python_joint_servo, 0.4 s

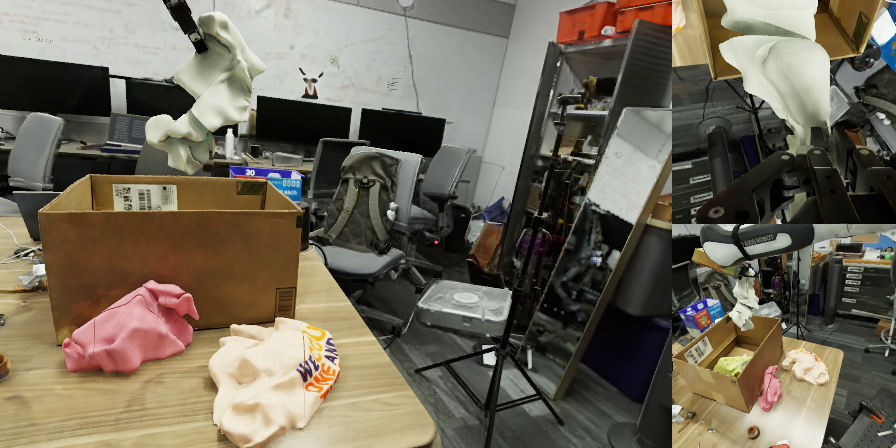R joints 23 20 -7 -75 -30 117 87, 754 118 568, 50 -33 -80, 81 51 29, 9. Camera 15 -262 465, 95 11 -28, 14 -99 10
arm.servo_j([0.398, 0.342, -0.120, -1.310, -0.523, 2.035, 1.518])
arm.gripper.move(0.009)

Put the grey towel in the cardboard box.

arm.servo_j([0.341, 0.621, -0.110, -1.100, -0.466, 2.187, 1.481])
arm.gripper.move(0.000)
